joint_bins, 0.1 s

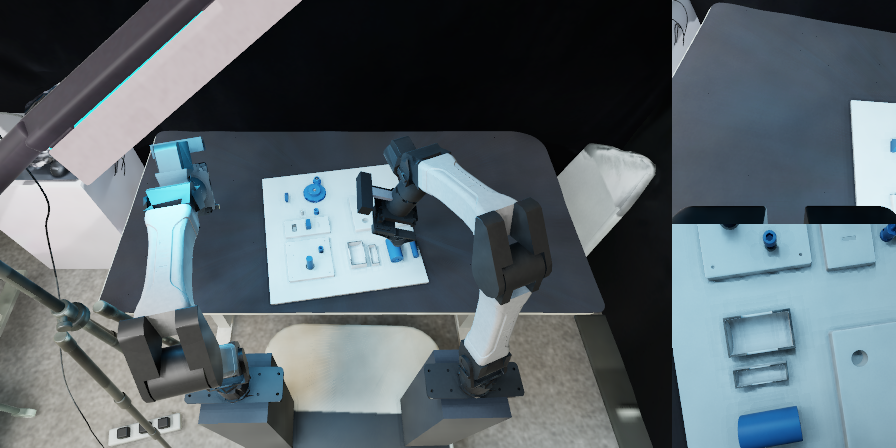R joints 21 104 83 -61 -18 -67, 324 -112 98, 2 33 -94, 100 -2 1, 73. L joints 12 73 65 -36 0 0, 329 317 197, 70 15 -70, 21 -98 0, 0. Camera -194 41 917, 55 -1 -84, -2 -100 0

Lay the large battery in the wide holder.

127 129 128 126 128 124 255 128 128 128 128 128 128 0
